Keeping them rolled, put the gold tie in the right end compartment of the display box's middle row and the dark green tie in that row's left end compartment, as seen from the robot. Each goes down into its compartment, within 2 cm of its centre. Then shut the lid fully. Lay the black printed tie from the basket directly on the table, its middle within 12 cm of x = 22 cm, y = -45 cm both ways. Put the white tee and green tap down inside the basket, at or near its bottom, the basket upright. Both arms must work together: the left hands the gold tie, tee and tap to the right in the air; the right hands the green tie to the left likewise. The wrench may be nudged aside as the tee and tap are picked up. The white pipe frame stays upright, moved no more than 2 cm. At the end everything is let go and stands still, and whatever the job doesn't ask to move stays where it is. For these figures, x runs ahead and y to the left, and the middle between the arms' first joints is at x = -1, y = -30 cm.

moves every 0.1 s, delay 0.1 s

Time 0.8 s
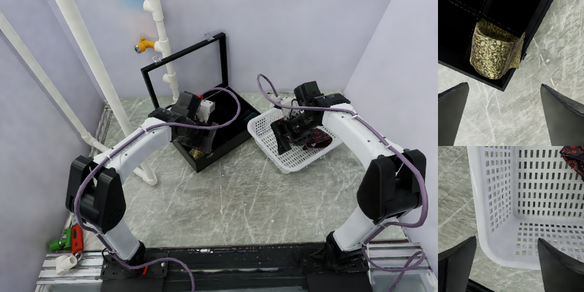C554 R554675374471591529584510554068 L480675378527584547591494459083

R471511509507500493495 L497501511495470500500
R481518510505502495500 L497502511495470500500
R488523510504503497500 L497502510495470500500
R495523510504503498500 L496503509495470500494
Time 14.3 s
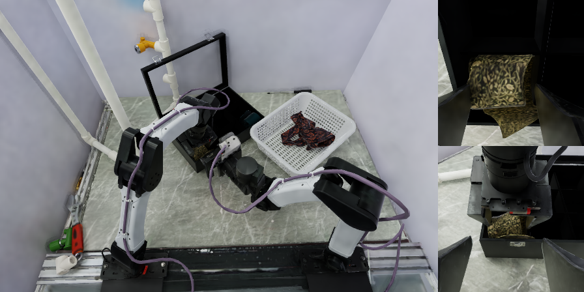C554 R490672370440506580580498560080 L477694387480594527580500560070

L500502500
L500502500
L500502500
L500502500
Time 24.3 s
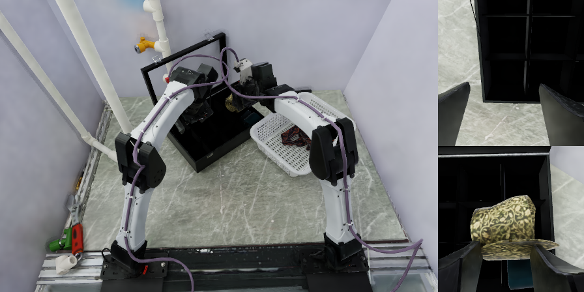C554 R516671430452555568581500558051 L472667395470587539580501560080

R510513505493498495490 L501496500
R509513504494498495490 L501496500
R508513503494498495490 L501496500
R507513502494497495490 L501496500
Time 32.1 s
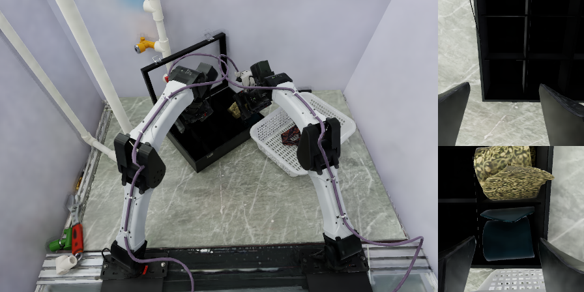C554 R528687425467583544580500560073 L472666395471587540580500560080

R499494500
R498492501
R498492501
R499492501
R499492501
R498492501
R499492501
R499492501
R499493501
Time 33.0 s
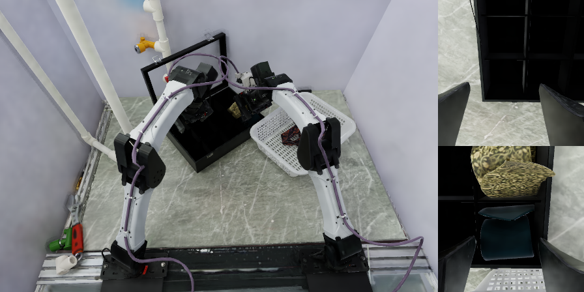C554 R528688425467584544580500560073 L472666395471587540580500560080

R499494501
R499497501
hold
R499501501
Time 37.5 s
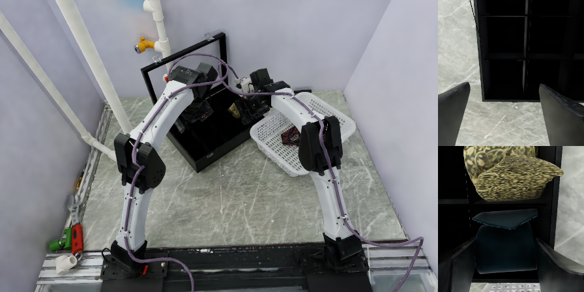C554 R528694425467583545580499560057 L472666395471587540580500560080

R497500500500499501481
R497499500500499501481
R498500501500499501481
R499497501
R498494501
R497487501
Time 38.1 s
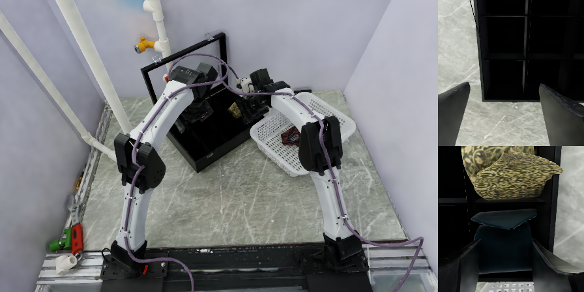C554 R528694424468583545580499559052 L472666395471587540580500560080

R497479501
R497470500502499502490
R498468498502499502490
R497465494505499505490
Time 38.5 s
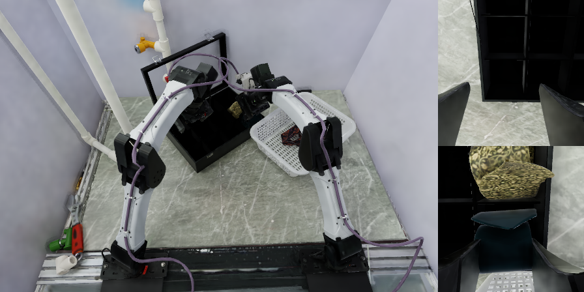C554 R528689425468583546580499559052 L472666395471587540580500560080

R496454493509499508490
R492447488514499511490
R489441484518499514490
R482447478518499515490
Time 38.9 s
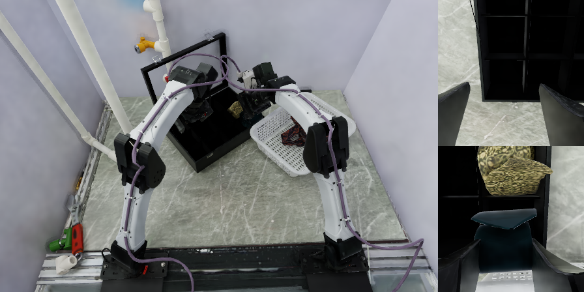C554 R528683423465579550580498559052 L472666395471587540580500560080

R477458474517499515490
R467474476518499515490
R459483477518499515490
R459486478519500515490
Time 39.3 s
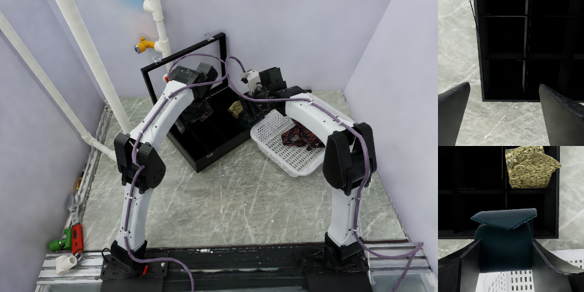C554 R525675412457569558580499560052 L472666395471587540580500560080

R461482480520501515490
R463479480520502516490
R462480478520502516490
R462480477519502516490
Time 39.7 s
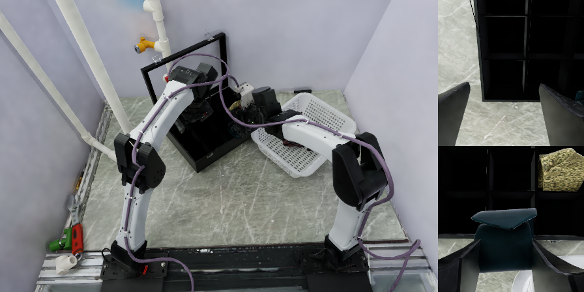C554 R516676402451557566579498561052 L472666395471587540580500560080

R463481476519502516490
R464481475519502516490
R465481475519502516490
R464482477518502516490
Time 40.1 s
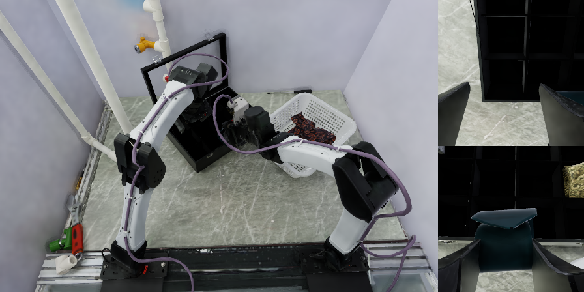C554 R506676392446543573579497561052 L472666395471587540580500560080

R462483478517502516490
R462484483515502516490
R466484491514503515490
R472487499512504513490
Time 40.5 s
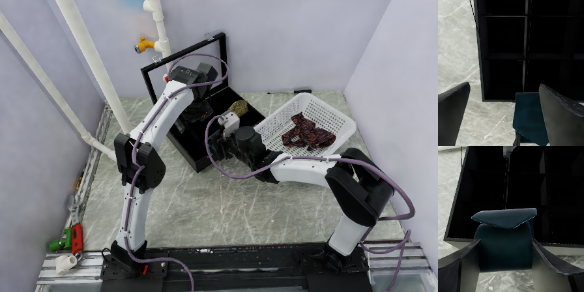C554 R494674383440529575578497563052 L472666395471587540580500560080

R484492503509505510490
R486493503508504509490
R487492502507504509490
R486494501506503508490
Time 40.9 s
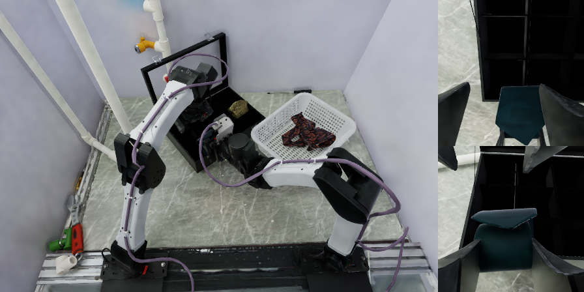C554 R489674382440521578579497562051 L472666395471587540580500560080

R485495500505502507490
R486494500505502507490
R486492502506502508490
R485489502506502508490
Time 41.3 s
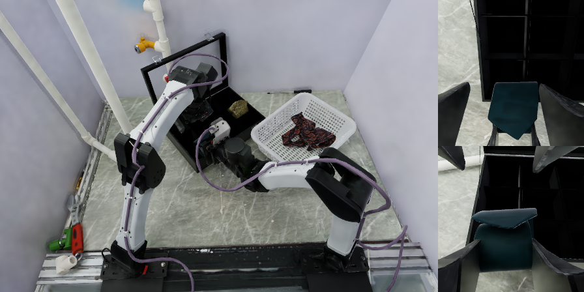C554 R486675381441519578579496561051 L472666395471587540580500560080

R485488502506502508490
R488486503506502508490
R490484504506502508490
R492483505505501508490
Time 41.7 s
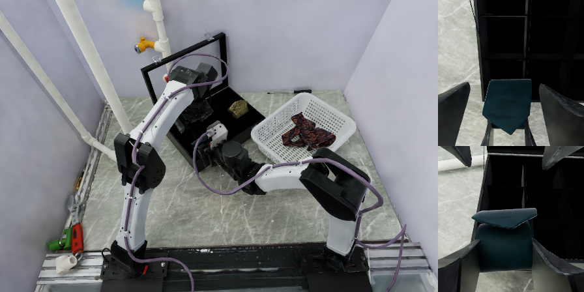C554 R484677380441518579579496561051 L472666395471587540580500560080

R492484505505501507490
R492485505504501507490
R492485505504501507490
R493486504504501506490
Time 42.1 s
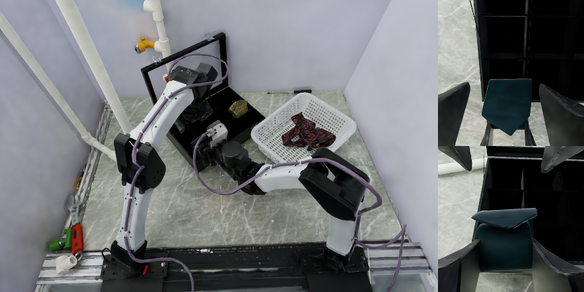C554 R484676381441516579580496560051 L472666395471587540580500560080

R495488503503501505490
R497492501502500504490
R498496500
hold
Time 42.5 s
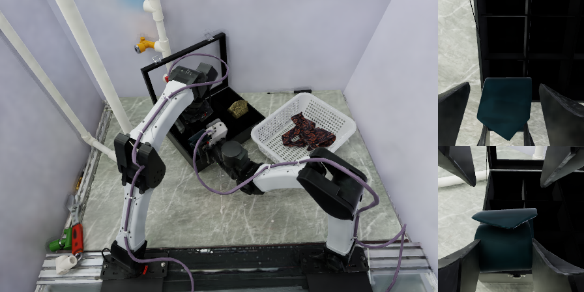C554 R482672381441510580580498560051 L472666395471587540580500560080

R500502500
R500503500
R501503500
R501503500
R501503499
R500502499
R500502499
R501502500
R501502500
R501502500
R500502500
R501502500
R500502500
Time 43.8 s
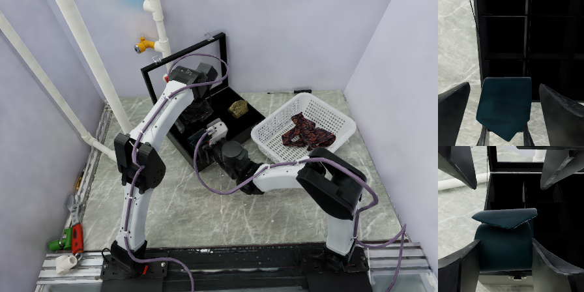C554 R482672382441510580580499560051 L472666395471587540580500560080

hold
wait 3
L506507492496500497500
L512515485492500494500
L516519480489500492500
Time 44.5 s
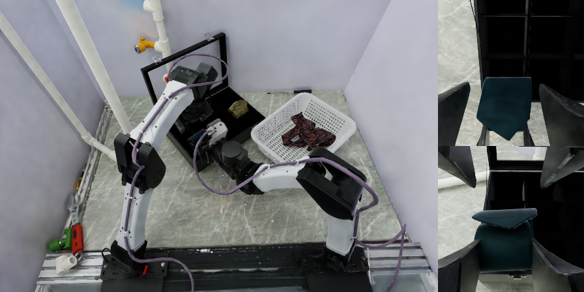C554 R482673381441510580580499560051 L472666394471587539580500560080

L518519478488499490500
L517513481491499491500
L514510483492500493500
L509505488495500495500
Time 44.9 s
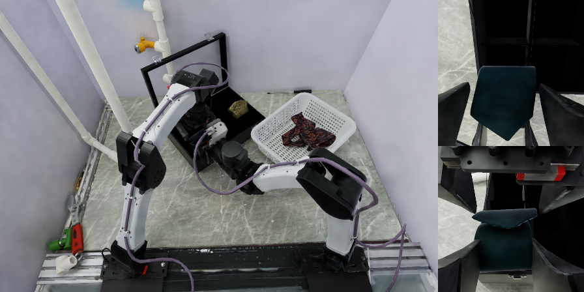C554 R482673381441510580580499560051 L475672390476592530579501561080

L506500492497500496500
L504499494498500497500
L503498495
L502497496
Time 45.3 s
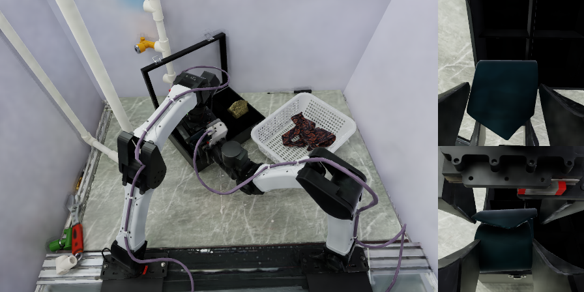C554 R482673381441510580580499560051 L477674388478594528579501561080

L502497496
L502496497500500498460
L501496498500500499460
L501496498500500499460
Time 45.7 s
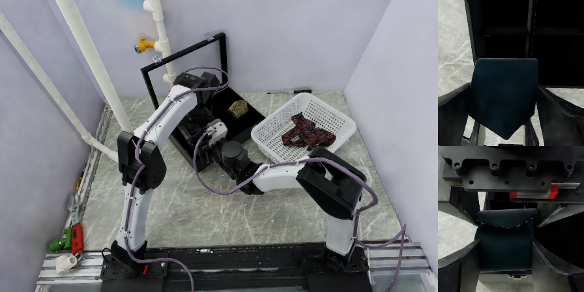C554 R482673382441510580580499560051 L477674388479594526579501561061

L501495499501500499479
L501495499501500499479
L501495499501500499479
R500499499500500500516 L501495499
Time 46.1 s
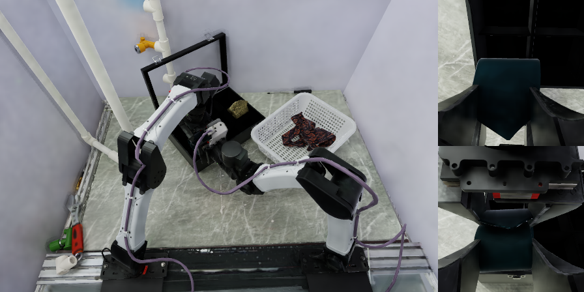C554 R482673382441511580580499559051 L477674388479594526579501561052

R500499499500500500516 L501496499
R500499500500500500515 L501496499
L500497499
hold
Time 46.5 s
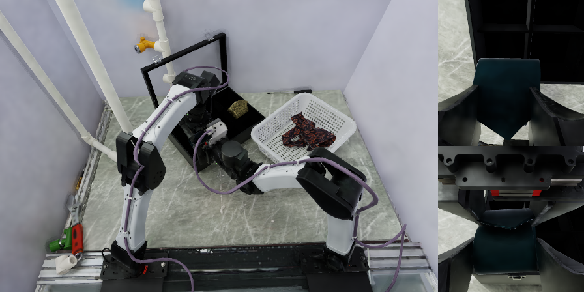C554 R482673382441510580580499559066 L478672387481594527579499561052

L498504501
L498505501
R501501499 L498505502
L497505502
R502501497500500500514 L494505506
R504500496500500500514 L491505510
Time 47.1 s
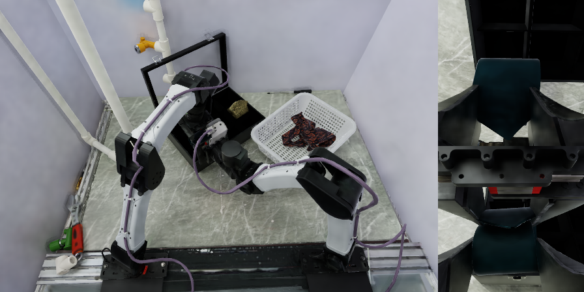C554 R482672382441510580580499559068 L478672387481594528579498561052

R507499491500500500510 L487506516
R510498487 L483506523500500503490
R514497482 L479507527
R514493480 L479509526500501503490
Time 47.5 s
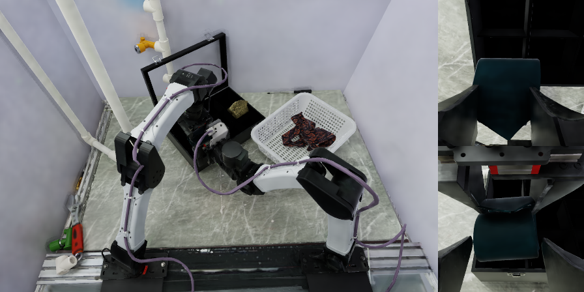C554 R483674381441511580580498560080 L476671390481594529579497562052

R512489481 L481509520500502504490
R509490487 L487507514500503503490
R509494489 L490505515501503503490
R510496490 L492504516501502502490
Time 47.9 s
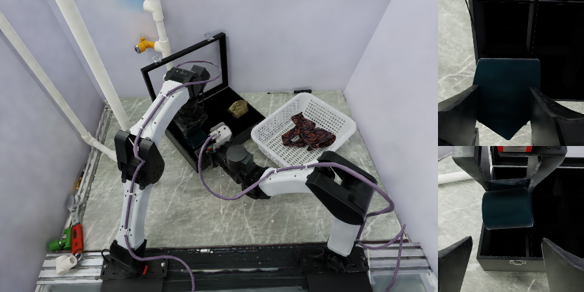C554 R485672377440511579579499561080 L471673394480594528579499562052

R510497489 L491505518
R510494489 L489506517
R510493489 L487507514499501503490
R511494489 L487507513499501503490
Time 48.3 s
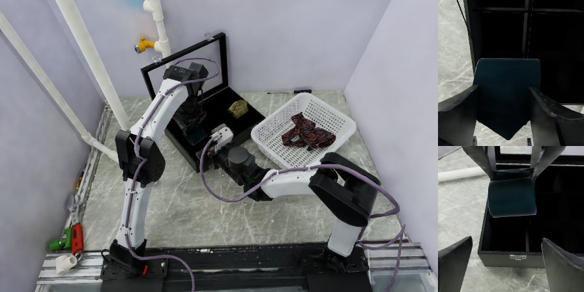C554 R486672375439511579579498561080 L470672398480593530579497562052

R510496491 L490507511499502503490
R508497493 L491507508499502503490
R507497495 L493506506499502503490
R507497495 L494506506
